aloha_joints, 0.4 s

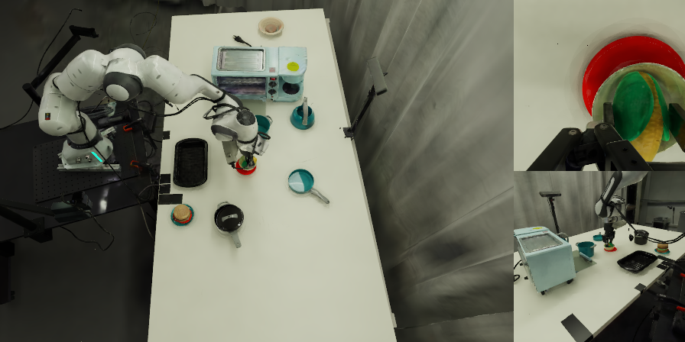R joints -10 49 -12 -92 15 140 -27, 641 -241 40, 0 1 -100, 4 100 1, 49. Camera 474 -960 1403, 12 43 -89, 96 -29 -1
[-0.181, 0.852, -0.205, -1.606, 0.256, 2.443, -0.466, 0.56]

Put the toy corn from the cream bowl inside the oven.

[-0.181, 0.842, -0.204, -1.618, 0.254, 2.446, -0.474, 0.03]
